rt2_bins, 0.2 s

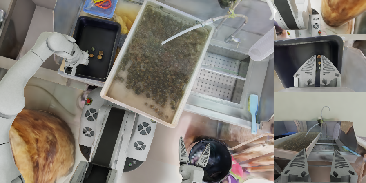R 335 -410 254, 92 3 -38, 2 -100 -2, 119. L 587 228 110, 5 1 -100, 5 100 1, 20. Camera 374 -127 1400, 10 3 -99, 25 -97 0

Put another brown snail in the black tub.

0 128 128 128 128 128 128 2 126 125 137 127 128 128 192
